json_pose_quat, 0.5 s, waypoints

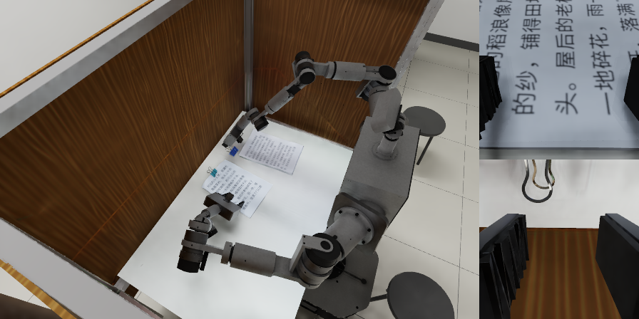R 588 -131 97, 45 0 -89, 0 100 0, 40. L 414 122 26, -8 -73 -68, -99 12 -1, 72. Camera 93 682 1207, 28 -53 -80, -89 -46 0
{"right": {"position": [0.588, -0.131, 0.097], "rotation": [0.234, -0.001, 0.972, 0.002], "gripper": 0.040}, "left": {"position": [0.414, 0.122, 0.026], "rotation": [0.299, 0.606, -0.686, 0.269], "gripper": 0.072}}

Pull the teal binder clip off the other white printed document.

{"right": {"position": [0.588, -0.133, 0.094], "rotation": [0.232, -0.011, 0.973, 0.002], "gripper": 0.041}, "left": {"position": [0.412, 0.117, 0.018], "rotation": [0.301, 0.608, -0.685, 0.268]}}
